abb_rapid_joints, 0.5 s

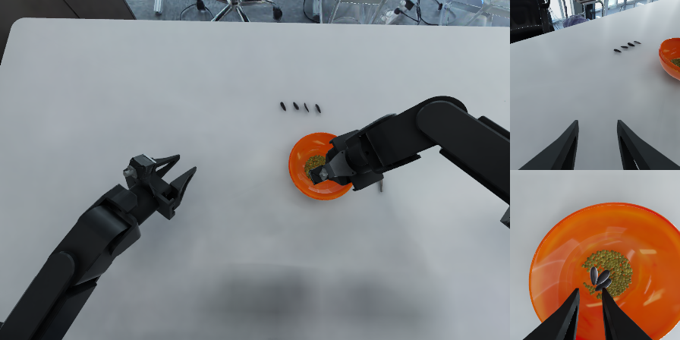R joints -65 30 82 -68 -29 69 31, 453 -140 55, -8 25 -97, 92 40 3, 22. L joints 12 -36 -29 101 38 -6 -31, 453 165 100, 72 -51 -47, -58 -81 0, 39. Camera 349 22 552, 21 1 -98, 1 -100 0
T_ROB_R: MoveAbsJ [-64.8,29.8,82.2,-68.1,-29.0,69.1,31.3], vmax, fine, tool0;
T_ROB_R: g_MoveTo 22.3;
T_ROB_L: MoveAbsJ [11.8,-36.2,-29.0,100.9,37.5,-5.7,-30.8], vmax, fine, tool0;
T_ROB_L: g_MoveTo 39.1;

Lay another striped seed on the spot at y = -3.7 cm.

T_ROB_R: MoveAbsJ [-63.0,27.6,82.3,-66.0,-25.2,68.4,28.0], vmax, fine, tool0;
T_ROB_R: g_MoveTo 15.5;
T_ROB_L: g_MoveTo 40.0;
